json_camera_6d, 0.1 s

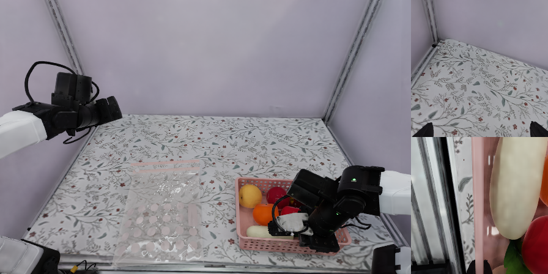R 254 274 582, -13 74 66, 7 -66 75, 5. L -320 -75 705, -5 -16 99, 95 -30 0, 89. Camera 668, -1 -76 -64
{"right": {"position": [0.254, 0.274, 0.582], "rotation": [-0.989, -0.146, -0.033, 0.071, -0.656, 0.751], "gripper": 0.005}, "left": {"position": [-0.320, -0.075, 0.705], "rotation": [-0.296, -0.941, -0.163, 0.954, -0.300, -0.002], "gripper": 0.089}}

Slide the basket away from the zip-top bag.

{"right": {"position": [0.260, 0.281, 0.574], "rotation": [-0.990, -0.141, -0.022, 0.074, -0.638, 0.767], "gripper": 0.000}, "left": {"position": [-0.320, -0.075, 0.705], "rotation": [-0.296, -0.941, -0.163, 0.954, -0.300, -0.002], "gripper": 0.089}}
